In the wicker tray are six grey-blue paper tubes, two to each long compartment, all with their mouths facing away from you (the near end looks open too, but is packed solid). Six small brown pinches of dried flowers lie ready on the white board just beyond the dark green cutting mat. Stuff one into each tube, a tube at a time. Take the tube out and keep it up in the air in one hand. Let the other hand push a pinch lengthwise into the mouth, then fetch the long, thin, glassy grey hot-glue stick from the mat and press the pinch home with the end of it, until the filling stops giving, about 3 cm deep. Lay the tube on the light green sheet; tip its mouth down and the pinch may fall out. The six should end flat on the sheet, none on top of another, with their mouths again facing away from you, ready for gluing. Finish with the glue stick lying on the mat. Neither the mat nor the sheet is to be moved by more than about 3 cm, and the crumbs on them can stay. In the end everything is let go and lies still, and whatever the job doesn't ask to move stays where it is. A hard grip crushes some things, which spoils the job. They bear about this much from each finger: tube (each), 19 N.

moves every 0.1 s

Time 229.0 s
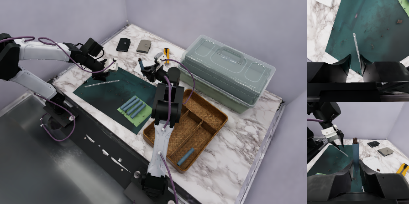C558 R484674407419489558559498581017 L433696410548586516502518402028

L512496501492492479500
L509499501492491479500
L509496501494494483500
L511493501495496484500
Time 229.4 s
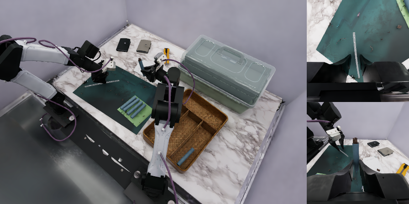C558 R484674407419489558559498581017 L432700409555582515513510401028

L512491502497497485500
L509493502496497485500
L507495501496496486500
L507495501496496486500
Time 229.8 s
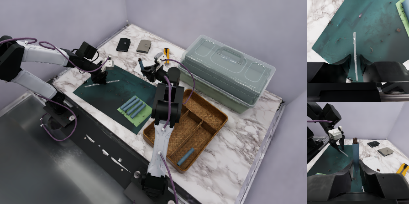C558 R484674407419489558559498581017 L432702409559579516520505402028

L508495501496497486500
L509493502497498488500
L510490502498500489500
L511489502499502491500
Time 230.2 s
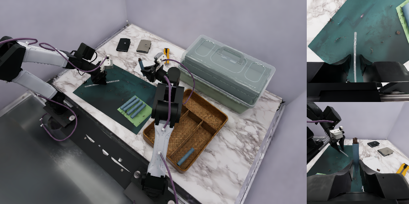C558 R484674407419489558559498581017 L432702409562577516524501403028

L510490501500502492500
L508491501500502493500
L508491501500502493500
L507492500500502494500
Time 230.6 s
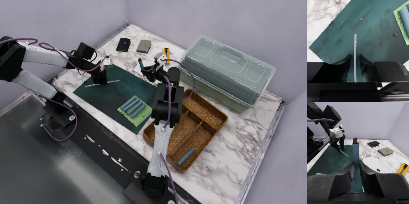C558 R484674407419489558559498581017 L433702410564575516524500403028

L505493500500502495500
L504495499500501497500
L502496500
L501497500
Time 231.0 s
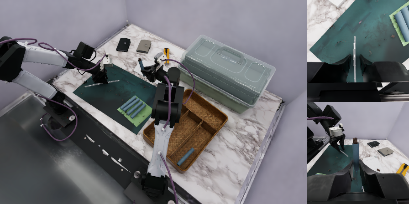C558 R484674407419489558559498581017 L434700410567573515523499403028

hold
hold
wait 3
L499505501
L498509502
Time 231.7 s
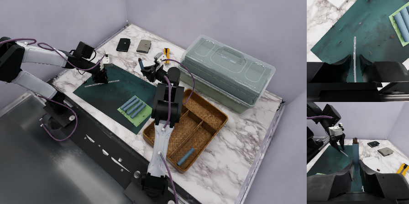C558 R484674407419489558559498581017 L434700410568572515523499403028

L498512503500501501500
L497515502
L497515503
L497514503
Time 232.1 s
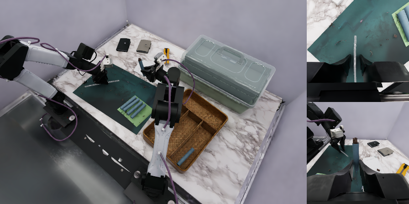C558 R484674407419489558559498581017 L434703410567573515524498403028

L498512503
L499510502
L499508501
L499505501
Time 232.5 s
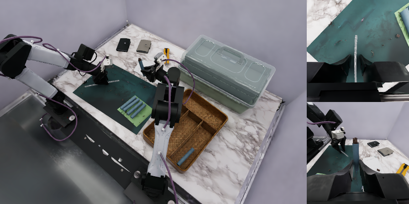C558 R484674407419489558559498581017 L433704411567572515524498403028

L499505501
L498506500
L498506500
L498505499
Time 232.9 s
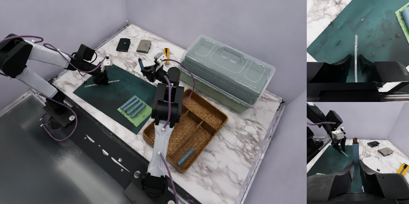C558 R484674407419489558559498581017 L433705411567573515523499403028

L499503500
hold
hold
hold
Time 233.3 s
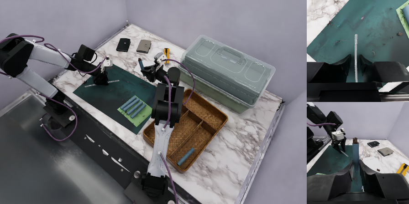C558 R484674407420489558559498581017 L433706411567573514522499402028

hold
hold
L500499500500500500473
L500499500500500500472
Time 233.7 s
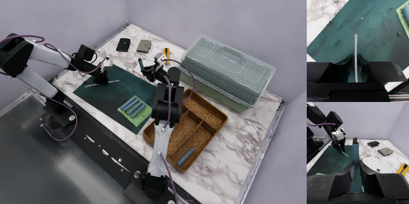C558 R484674407420489558559498581017 L433706411567573514522499402012

L500499500500500500482
L500499500500500500495
L500499500500500500495
L500499500500500500495
L500492500
L500484500
